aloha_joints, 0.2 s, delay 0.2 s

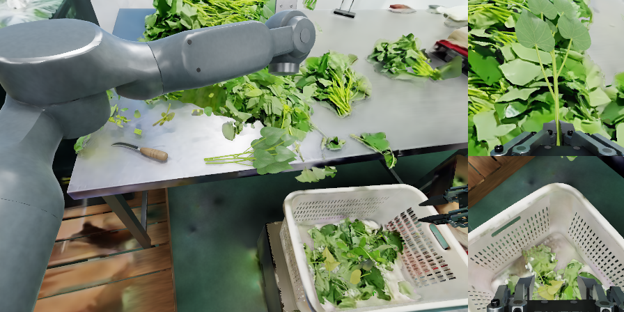R joints -137 17 103 97 26 -20 -74, 318 -493 49, 24 35 -91, 82 -57 0, 50. L joints 145 88 -117 -64 -125 15 -55, 756 -149 205, 80 -19 -57, -16 -98 10, 5. Camera 105 41 556, 62 -10 -78, -7 -100 7
[2.533, 1.534, -2.046, -1.117, -2.179, 0.257, -0.965, 0.05, -2.390, 0.300, 1.802, 1.700, 0.455, -0.346, -1.288, 0.49]

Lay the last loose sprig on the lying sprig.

[2.527, 1.402, -2.044, -1.282, -2.157, 0.289, -0.899, 0.02, -2.390, 0.300, 1.802, 1.700, 0.455, -0.346, -1.288, 0.50]
